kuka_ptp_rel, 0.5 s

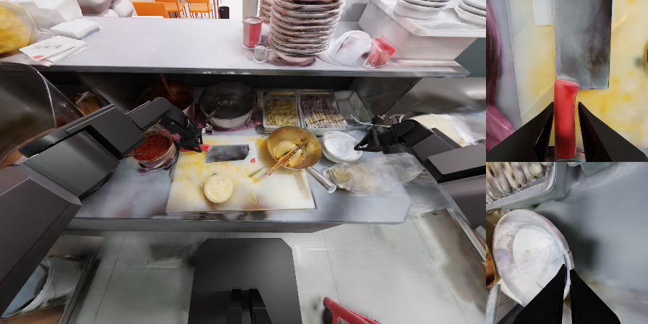R joints -42 41 31 -26 -70 31 67, 605 -476 61, 21 39 -90, -1 -92 -40, 6. L joints 53 -25 -62 43 11 -67 -23, 621 207 42, 1 -29 -96, -100 -1 -1, 38. Torso joints 20. Base. Camera 219 25 596, 51 -1 -86, 0 -100 1

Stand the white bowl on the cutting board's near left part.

R: PTP_REL {A1 8.83, A2 11.13, A3 -6.56, A4 -30.20, A5 -9.98, A6 -18.75, A7 11.35}
R: GRIP(0.0)
L: PTP_REL {A1 0.75, A2 0.01, A3 -1.31, A4 -1.65, A5 -2.22, A6 -0.10, A7 2.95}
L: GRIP(65.7)
SET_base({forward 0.0, left 0.0, turn_left 0.06})
